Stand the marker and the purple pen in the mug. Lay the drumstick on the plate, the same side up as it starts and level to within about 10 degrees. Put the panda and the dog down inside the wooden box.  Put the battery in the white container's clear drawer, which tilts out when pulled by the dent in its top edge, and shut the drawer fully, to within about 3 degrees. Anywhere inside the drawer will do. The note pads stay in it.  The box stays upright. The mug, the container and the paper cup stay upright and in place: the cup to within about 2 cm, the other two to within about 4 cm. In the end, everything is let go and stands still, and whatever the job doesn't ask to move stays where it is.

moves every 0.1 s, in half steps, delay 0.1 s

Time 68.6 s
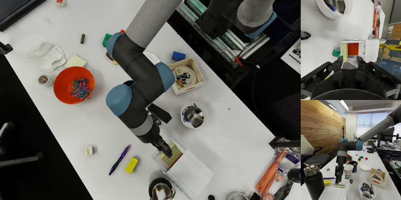C573 R515670255546577455555436447044

R496498501
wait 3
R495482504500498503500
R492466506
R477444527498496507495
R463434544495494511495
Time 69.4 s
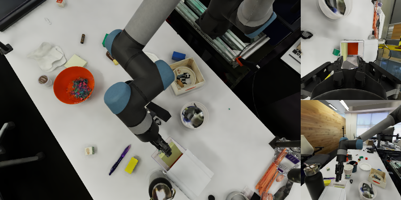C573 R514666256546577456557436448044

R440442581496492518500
R427462606495490521500
R416484626495490521500
R415494627493488520500
R415506627494488519500
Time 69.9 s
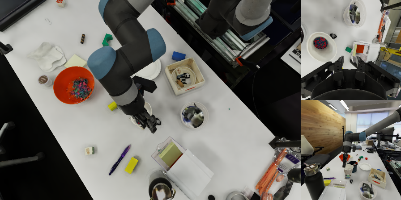C573 R497658280537582456570444455039

R415510627495488521500
R416514629495490521500
R418512628494490522500
R416514626494490522500
R416512626495488521500
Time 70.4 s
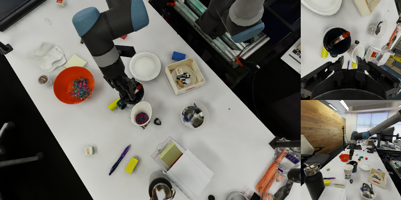C573 R477662309527585455582455465039

R415514627495488521500
R416512629495488521500
R415514627495490521500
R416516626494490519500
R416518626494490519500
